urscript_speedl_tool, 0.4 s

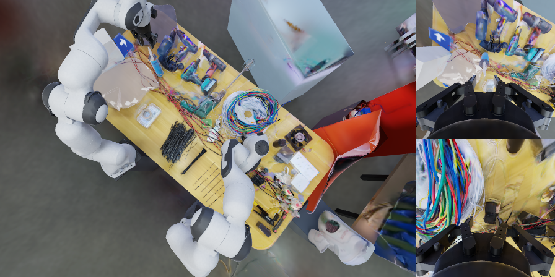R 218 1302 169, -8 98 19, 33 21 -92, 58. L -305 1062 646, -6 99 -16, 94 0 -33, 44. Camera 1406, 1 99 15, 100 -1 0

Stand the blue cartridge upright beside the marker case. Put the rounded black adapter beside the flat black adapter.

speedl(in_tool([0.025, 0.024, 0.020, 0.00, 0.00, 0.00]), a=5) # right
rq_move(82) # right
speedl(in_tool([0.000, 0.000, 0.000, 0.00, 0.00, 0.00]), a=5) # left
rq_move(123) # left
